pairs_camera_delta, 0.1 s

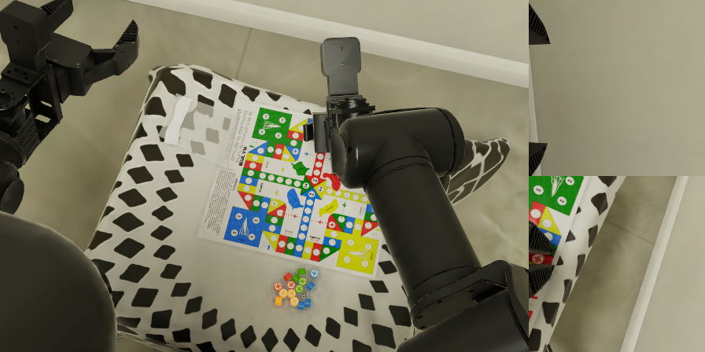R 101 -80 1036, -5 -15 99, 99 -9 4, 11. L -219 -233 931, 37 -73 57, 92 36 -14, 94. Camera 967, 0 -36 -93

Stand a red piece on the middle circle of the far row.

R: position x=+0 y=+0 z=+0 rotation rx=+0.0 ry=+0.0 rz=-0.1 grip=-6
